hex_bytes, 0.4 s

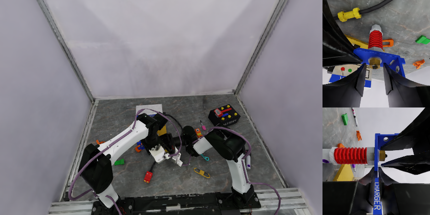R -40 768 415, -97 0 -26, 1 -100 -2, 6. L -76 745 396, 1 100 5, -84 3 -54, 38. Camera 893, -1 76 66, 100 2 0

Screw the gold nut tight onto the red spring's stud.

800800800800800800FFF7D47B67F680780D28D8CE
